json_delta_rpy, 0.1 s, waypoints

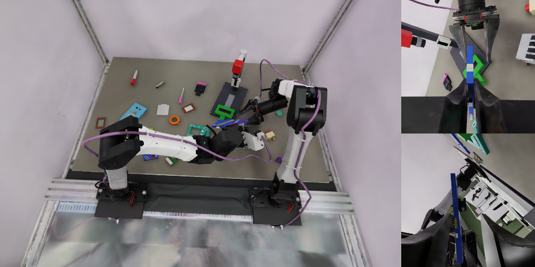R 312 -168 113, -17 89 -42, -59 -43 -68, 41. L 234 -138 177, 75 -59 -31, -57 -34 -75, 8. Camera -192 -1 869, 49 1 -87, 4 -100 2

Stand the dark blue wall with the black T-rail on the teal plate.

{"right": {"position": {"x": 3.3, "y": 3.9, "z": 12.6}, "rotation": {"roll": 1.6, "pitch": -1.8, "yaw": -0.4}}, "left": {"position": {"x": 7.3, "y": 0.5, "z": -12.9}, "rotation": {"roll": -1.5, "pitch": -0.1, "yaw": 2.4}, "grip": 0.00}}
